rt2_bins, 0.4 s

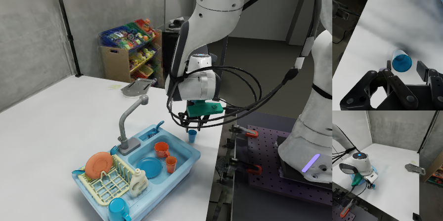R 386 -127 75, 0 0 -100, 87 49 0, 53. Camera 289 549 640, 26 -78 -57, -95 -32 0

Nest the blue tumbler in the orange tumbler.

0 129 128 119 128 128 128 112
